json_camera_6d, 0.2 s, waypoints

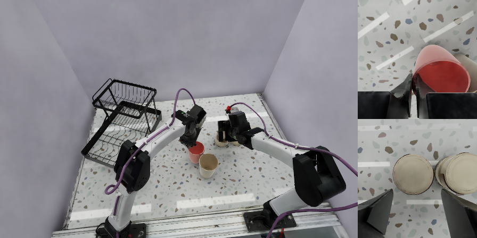R 247 83 910, -6 -10 99, 100 -7 5, 75. L 51 128 864, 17 36 92, 90 31 -30, 5. Camera 873, -3 -63 -78
{"right": {"position": [0.247, 0.083, 0.910], "rotation": [-0.067, -0.992, -0.104, 0.996, -0.073, 0.054], "gripper": 0.075}, "left": {"position": [0.051, 0.128, 0.864], "rotation": [0.393, -0.878, 0.273, 0.903, 0.313, -0.296], "gripper": 0.005}}

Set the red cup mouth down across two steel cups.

{"right": {"position": [0.243, 0.092, 0.863], "rotation": [0.028, -0.998, -0.059, 0.979, 0.015, 0.202], "gripper": 0.075}, "left": {"position": [0.053, 0.089, 0.834], "rotation": [0.307, -0.911, 0.275, 0.905, 0.189, -0.382], "gripper": 0.000}}
